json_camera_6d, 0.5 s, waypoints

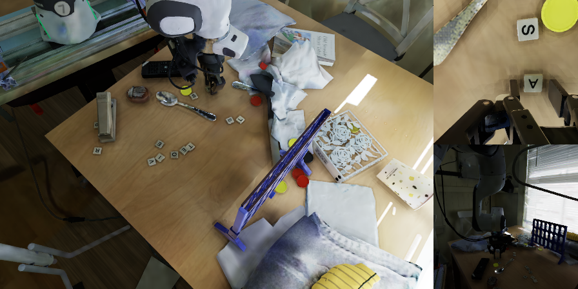R -17 -174 837, -2 46 89, -40 -82 41, 37. Camera 676, 2 -46 -89
{"arm": {"position": [-0.017, -0.174, 0.837], "rotation": [-0.917, 0.345, -0.198, -0.398, -0.819, 0.414], "gripper": 0.037}}

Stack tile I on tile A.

{"arm": {"position": [-0.039, -0.163, 0.777], "rotation": [-0.867, 0.433, -0.248, -0.498, -0.776, 0.387], "gripper": 0.036}}
